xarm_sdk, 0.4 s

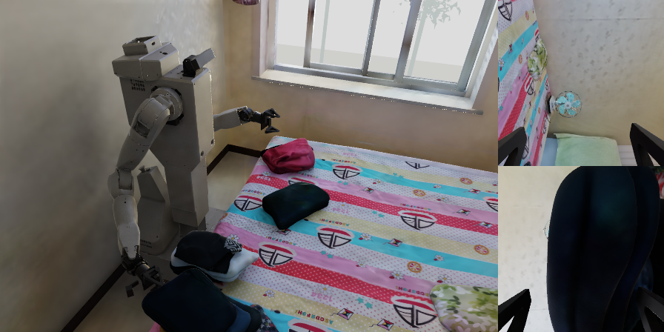R 251 -689 143, 92 -39 -6, -5 2 -100, 89. L 415 321 404, 97 -26 1, -1 0 100, 84. Camera 889 -1452 1375, -28 78 -56, 94 34 0
right.set_servo_cartesian([251.2, -688.6, 143.2, -93.2, -0.2, -113.2])
right.set_gripper_position(838)
left.set_servo_cartesian([414.8, 321.4, 403.9, 89.3, -0.2, 75.0])
left.set_gripper_position(798)

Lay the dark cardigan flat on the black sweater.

right.set_servo_cartesian([263.1, -690.2, 142.2, -92.9, -0.2, -112.9])
right.set_gripper_position(119)
left.set_servo_cartesian([414.9, 321.4, 404.0, 89.3, -0.3, 75.0])
left.set_gripper_position(797)
